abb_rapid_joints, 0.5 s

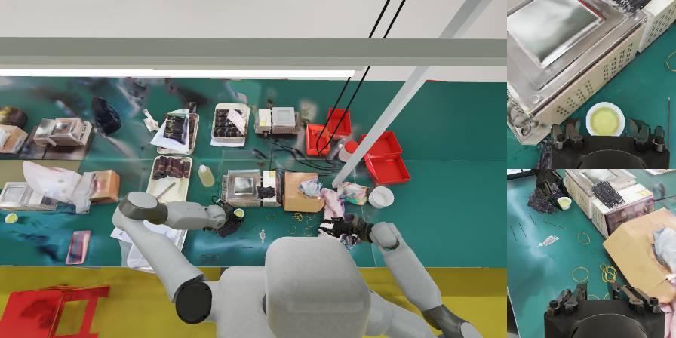R joints 56 -26 -107 123 31 -23 -50, 308 -258 170, 29 58 -76, 89 -46 -1, 32. L joints 149 46 -66 -108 -94 10 -20, 399 139 22, 34 -32 -88, -69 -72 0, 73. Camera 29 58 1330, 44 0 -90, 1 -100 0
T_ROB_R: MoveAbsJ [55.7,-25.9,-106.7,123.0,31.4,-23.5,-50.4], vmax, fine, tool0;
T_ROB_R: g_MoveTo 31.6;
T_ROB_L: MoveAbsJ [149.0,45.7,-65.6,-108.2,-93.7,10.2,-20.3], vmax, fine, tool0;
T_ROB_L: g_MoveTo 72.8;

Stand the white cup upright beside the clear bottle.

T_ROB_R: g_MoveTo 31.8;
T_ROB_L: MoveAbsJ [149.0,45.7,-65.7,-108.1,-93.6,10.1,-20.2], vmax, fine, tool0;
T_ROB_L: g_MoveTo 45.8;
